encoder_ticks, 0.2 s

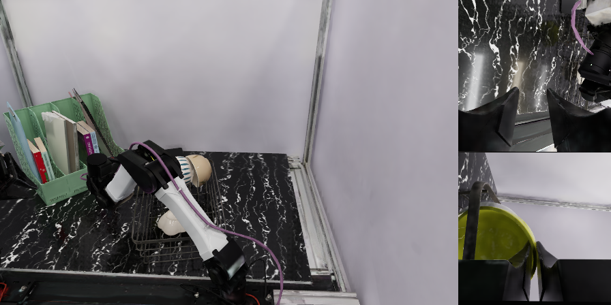R joints 57 138 87 62 82 -108, 406 -2 175, 90 -44 3, 4 13 99, 7. L joints 25 47 43 -51 38 -15, 208 284 182, 68 -35 -64, 21 -75 63, 39. Camera -547 -319 732, 87 4 -48, 4 -100 0
2692,3622,3038,2754,2986,815,7,2336,2582,2542,1467,2477,1881,39

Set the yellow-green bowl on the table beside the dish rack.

2692,3584,3059,2744,2970,791,0,2336,2582,2542,1467,2477,1881,39
